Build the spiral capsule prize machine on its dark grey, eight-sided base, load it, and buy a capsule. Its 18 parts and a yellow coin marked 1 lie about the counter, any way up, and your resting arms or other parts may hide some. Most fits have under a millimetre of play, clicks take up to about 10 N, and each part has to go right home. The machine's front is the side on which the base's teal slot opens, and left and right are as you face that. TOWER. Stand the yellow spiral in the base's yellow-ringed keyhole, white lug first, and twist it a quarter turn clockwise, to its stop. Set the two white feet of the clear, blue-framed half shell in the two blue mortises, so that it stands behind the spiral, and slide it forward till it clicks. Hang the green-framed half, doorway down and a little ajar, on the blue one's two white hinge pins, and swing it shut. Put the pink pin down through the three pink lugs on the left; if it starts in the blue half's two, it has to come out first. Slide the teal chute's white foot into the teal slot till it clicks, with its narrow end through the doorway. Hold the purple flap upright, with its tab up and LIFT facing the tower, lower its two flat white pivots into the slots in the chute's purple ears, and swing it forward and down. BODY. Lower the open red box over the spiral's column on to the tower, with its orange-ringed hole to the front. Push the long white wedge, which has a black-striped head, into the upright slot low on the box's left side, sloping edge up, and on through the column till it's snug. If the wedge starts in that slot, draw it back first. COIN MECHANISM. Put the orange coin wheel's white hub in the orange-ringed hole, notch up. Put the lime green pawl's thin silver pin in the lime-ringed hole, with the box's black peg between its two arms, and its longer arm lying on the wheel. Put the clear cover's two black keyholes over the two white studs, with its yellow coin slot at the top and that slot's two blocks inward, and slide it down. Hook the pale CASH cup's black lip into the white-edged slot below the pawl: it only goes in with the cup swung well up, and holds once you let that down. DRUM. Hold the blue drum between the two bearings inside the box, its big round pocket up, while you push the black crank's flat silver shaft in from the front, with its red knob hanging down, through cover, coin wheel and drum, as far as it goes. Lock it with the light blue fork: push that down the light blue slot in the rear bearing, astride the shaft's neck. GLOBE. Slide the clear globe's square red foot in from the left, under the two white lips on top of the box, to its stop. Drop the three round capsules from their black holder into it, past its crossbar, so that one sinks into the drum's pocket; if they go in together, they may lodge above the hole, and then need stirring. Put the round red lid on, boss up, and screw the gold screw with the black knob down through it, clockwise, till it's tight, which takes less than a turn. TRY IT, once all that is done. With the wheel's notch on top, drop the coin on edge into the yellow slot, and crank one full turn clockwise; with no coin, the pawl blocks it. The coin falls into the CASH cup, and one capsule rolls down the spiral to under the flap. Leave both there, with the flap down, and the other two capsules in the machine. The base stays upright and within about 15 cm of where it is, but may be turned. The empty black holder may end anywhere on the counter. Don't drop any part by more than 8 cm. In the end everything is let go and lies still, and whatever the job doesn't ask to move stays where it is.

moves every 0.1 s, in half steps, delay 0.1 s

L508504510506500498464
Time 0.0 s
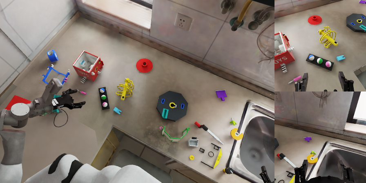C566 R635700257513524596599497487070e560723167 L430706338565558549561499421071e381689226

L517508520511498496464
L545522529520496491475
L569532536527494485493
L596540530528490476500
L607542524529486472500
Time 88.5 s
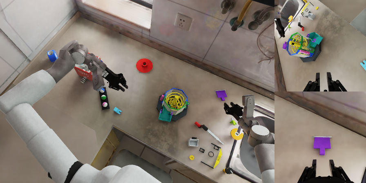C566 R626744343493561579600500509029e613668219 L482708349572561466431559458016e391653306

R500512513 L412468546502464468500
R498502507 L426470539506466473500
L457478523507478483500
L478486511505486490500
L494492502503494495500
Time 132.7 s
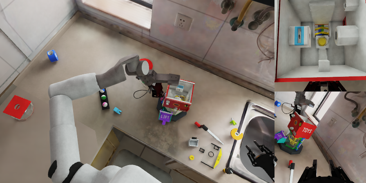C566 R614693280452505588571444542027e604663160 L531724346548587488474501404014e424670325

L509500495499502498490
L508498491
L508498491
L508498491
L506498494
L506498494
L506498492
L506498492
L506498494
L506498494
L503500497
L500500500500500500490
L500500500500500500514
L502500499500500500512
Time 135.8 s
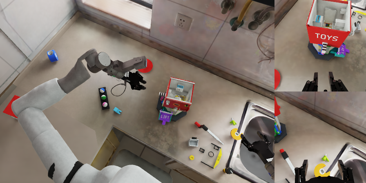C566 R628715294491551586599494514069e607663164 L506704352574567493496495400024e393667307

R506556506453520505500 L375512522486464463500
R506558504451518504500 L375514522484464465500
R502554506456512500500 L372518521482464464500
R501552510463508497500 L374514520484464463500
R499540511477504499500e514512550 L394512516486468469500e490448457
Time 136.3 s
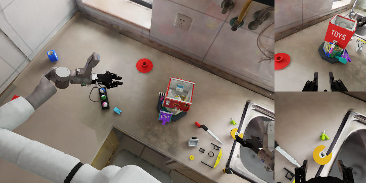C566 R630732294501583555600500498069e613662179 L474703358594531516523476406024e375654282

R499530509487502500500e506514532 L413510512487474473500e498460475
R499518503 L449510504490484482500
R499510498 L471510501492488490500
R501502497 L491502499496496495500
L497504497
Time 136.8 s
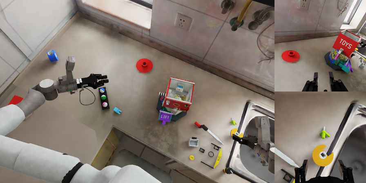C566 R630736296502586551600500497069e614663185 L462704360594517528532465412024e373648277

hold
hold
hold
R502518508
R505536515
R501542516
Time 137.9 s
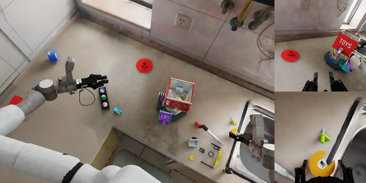C566 R630746300502586551600500497069e615665191 L462704360595518527532465412024e373648277

R500500500498500501460
R500500500498500501460
R499500503500500500460
R499500503500500500460
R499500503500500500460
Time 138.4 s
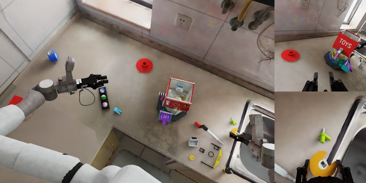C566 R631747300502587550600500497061e615665192 L462704360595518527532465412024e373648277

hold
hold
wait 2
R500494500
R500488500
R500470500
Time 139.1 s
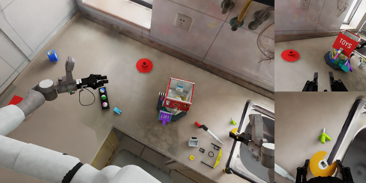C566 R631746300502587549600500496061e615665192 L462704360595518527532465412024e373648277

R501456502
R497436505505494496490
R496426506506490492490
R476426510517474480490
R456430512524460471490
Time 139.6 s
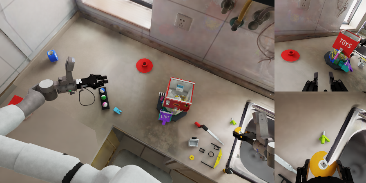C566 R630734301503585552600495503061e615663188 L462704360595518527532465412024e373648277

R434450505529456474490
R428462505532456477490
R422476500534458482490
R418482500537460486490
R415488496541462491490
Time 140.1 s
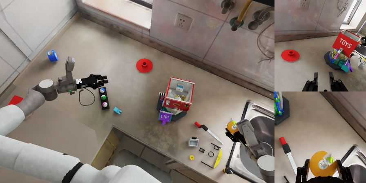C566 R614722304496565576588467533061e612663176 L462704360595518527532465412024e373648277

R412490495543464496490
R410494494546470500490
R408496494549472501490
R399500493548476505490
R398498496551482507490
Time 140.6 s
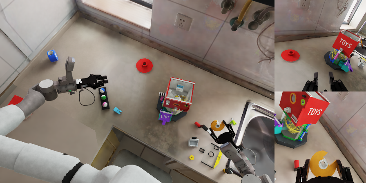C566 R589716305472522594575444535061e610666173 L462704360595518527532465412024e373648277

R388498499553490508490
R382498499553494508490e510570570
R372498500549502503490e500590571
R377496503545512502490
R371492511536518494490
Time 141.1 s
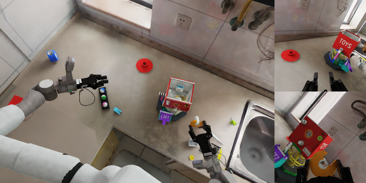C566 R565712306472479594575434508061e612678187 L462704360595518527532465412024e373648277

R378484521530524488490
R402478536516522484490
R430480548505520484490e464564545
R468482542501512489490e475540521
R488492529499506496490
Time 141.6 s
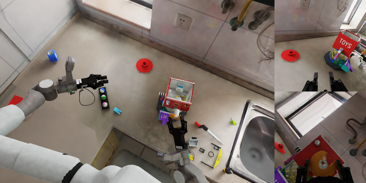C566 R543709314486466593563424483061e606697204 L462704360595518527532465412024e373648277

R501498515
R499498504
hold
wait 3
R502498506502498499490
R503498510
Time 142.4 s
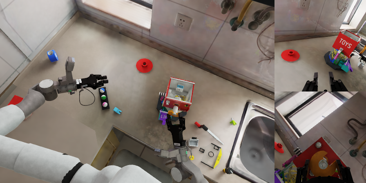C566 R542709317487467593562424482061e605699205 L462704360595518527532465412024e373648277

R505496509503498497490
R503496510
R504498511
R501498508
R500496506
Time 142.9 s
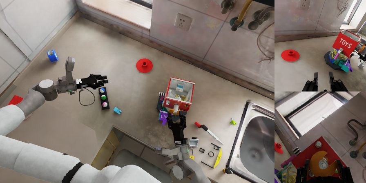C566 R543708319485466593561423481061e605699206 L462704360595518527532465412024e373648277

R501498508
R503498510
R504498511
R504500511
R503500510
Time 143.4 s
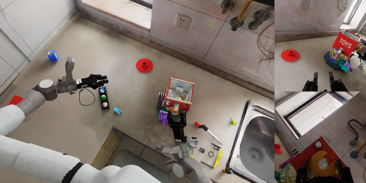C566 R543708321485466593561423481061e604699208 L462704360595518527532465412024e373648277

R503500510
R503500510
R504500511
R503500510
R504500511
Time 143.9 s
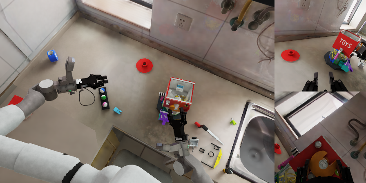C566 R544708323485466593561423481061e604699209 L462704360595518527532465412024e373648277

R504500511
R504500511
R503500510
R504500511
R504500511
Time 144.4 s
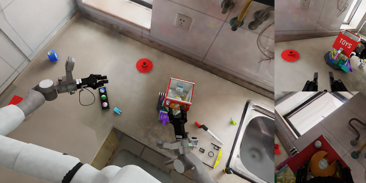C566 R544708326485466593561423481061e604699210 L462704360595518527532465412024e373648277

R506500511
R505500509
R504500505
R503500503
R503500503
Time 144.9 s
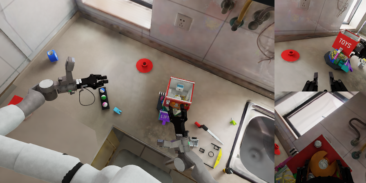C566 R545708327485466593561423482061e604699211 L462704360595518527532465412024e373648277

R503500503
R503500503
R505502503
R505502503
R503500503
R504500505500504500490
R505502509500506500490
R506502506
R508502506
R508502506
R508502506
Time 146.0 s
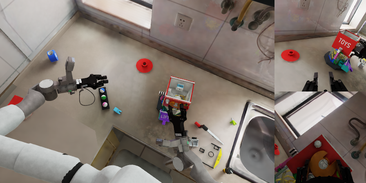C566 R544708327486465593561423480061e603700212 L462704360595518527532465412024e373648277

R508502504
R508502504
R508502504
R508502504
R506502506500504500490
R504502507498506501490
R505502509498508501490
R507502508498506501490
R508504506
R509504503
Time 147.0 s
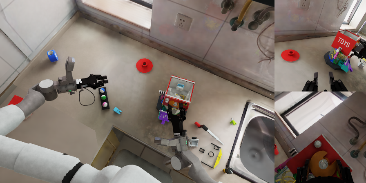C566 R544707328489465593561424479061e602701213 L462704360595518527532465412024e373648277

R509504503
R509504503
R510504505
R510504505
R509504503
R509504503
R511502503499500498490
R511502501499496498490
R512502498499494498490
R512502498501492497490
R510502499501492497490
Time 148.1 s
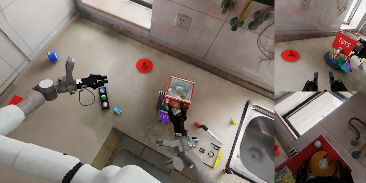C566 R544707328485465593562424481061e603700212 L462704360595518527532465412024e373648277

R510500499501494497490
R506500500
R504500499
R500498500500504500490
R498498501
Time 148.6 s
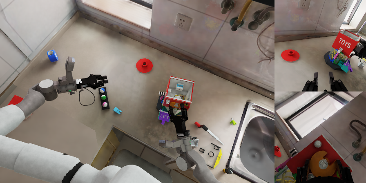C566 R545708327482465592562423483061e604698211 L462704360595518527532465412024e373648277

hold
hold
hold
hold
R500498500501502502514
R500498500500502500510
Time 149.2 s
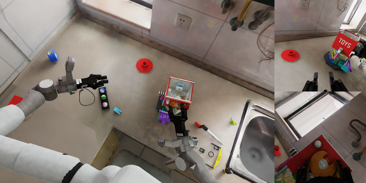C566 R545708327483465592562423483061e604699211 L462704360595518527532465412024e373648277

R500498500500500500509
hold
hold
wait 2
R500504494
R501506489
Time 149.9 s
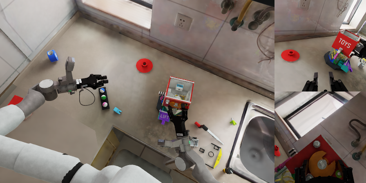C566 R545707327483465592562423482070e604698210 L462704360595518527532465412024e373648277

R504510473
R504516461500498500500
R510526446498496492460
R514530439495494485460
R532534443489490466468
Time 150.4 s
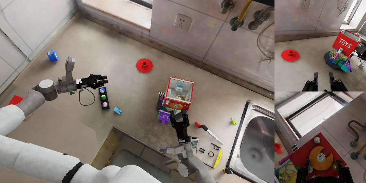C566 R547710319480466592559421483049e606695205 L462704360595518527532465412024e373648277

R545534452486486450487
R563524467488488443500
R562520478488488443500e516436434
R563514486488488443500e508444441
R568510490488488445500
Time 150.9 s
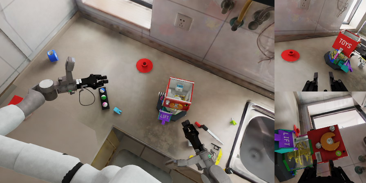C566 R558719309458492591519402500027e612680189 L462704360595518527532465412024e373648277

R568506495488486445500
R571506498490486442500
R570504500490488442500
R570504500490488444500
R568502501490486444500
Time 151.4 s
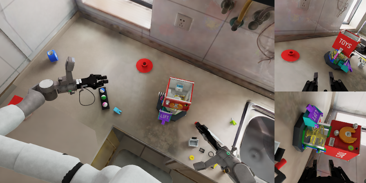C566 R573723307451527583468406511027e613670181 L462704360595518527532465412024e373648277

R570504502490486442500
R568502503490486442500
R568502503488488445500
R564504504488486445500
R563504505490484444500e504506520
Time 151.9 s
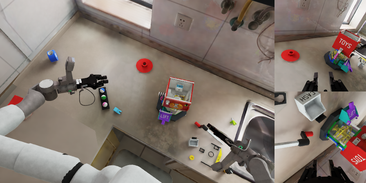C566 R592727306465562570421440513027e614667182 L462704360595518527532465412024e373648277

R563504505490486444500e505508522
R559510502487486447500
R557516500486484446500
R561510505488484445500
R556514503486486446500
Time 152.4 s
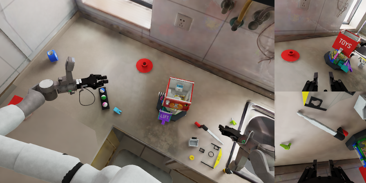C566 R608729306490579560402483506027e615667188 L462704360595518527532465412024e373648277

R556520503486486446500
R552526506486484446500
R553532508484484446500
R544538511487486454500
R537540515489488461500
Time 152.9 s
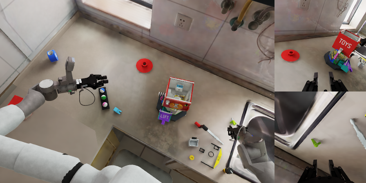C566 R624735307525582551406533493026e615667196 L462704360595518527532465412024e373648277

R523536513492492475500
R510532511494496487500
R504520505496498495500
R498512501
R497506499
